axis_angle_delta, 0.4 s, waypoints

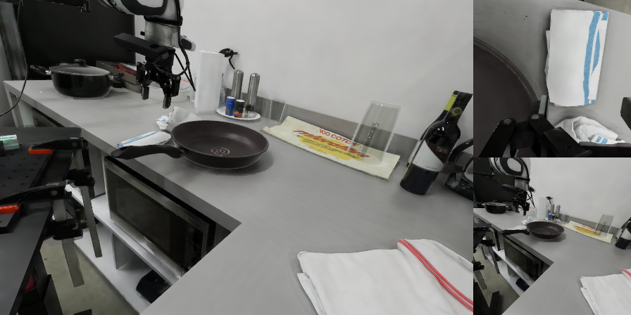R 393 221 136, -8 11 -99, -67 73 13, 75. Camera 305 -518 323, 43 80 -43, 90 -41 14

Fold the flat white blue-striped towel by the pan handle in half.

position: -0.3 -0.4 0.3; rotation: -0.60 -0.07 -0.79 1.8; gripper: 7.4
